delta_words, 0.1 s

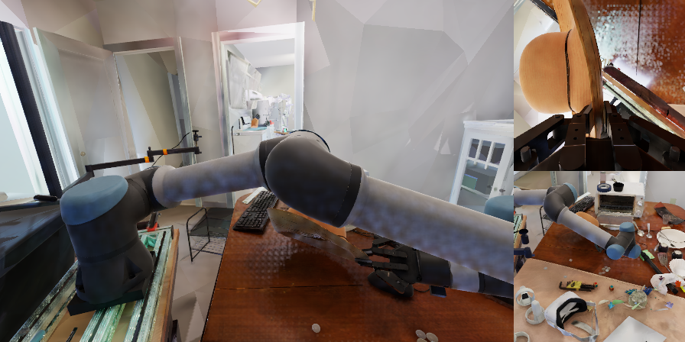R 250 362 436, -87 16 47, -27 64 -72, 10. Camera 492, -1 27 96, 100 5 0

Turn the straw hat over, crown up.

R down 14 away 2 tipaway 8 ccw 2 tipright 8 close 10
